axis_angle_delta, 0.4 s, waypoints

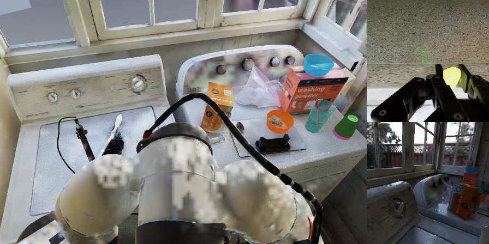R -14 644 2, 44 24 -86, -44 90 2, 23. Camera -222 207 869, 67 11 -73, 17 -98 2

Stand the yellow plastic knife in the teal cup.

position: 0.0 -0.1 0.1; rotation: 0.24 0.80 -0.55 0.1; gripper: 0.0
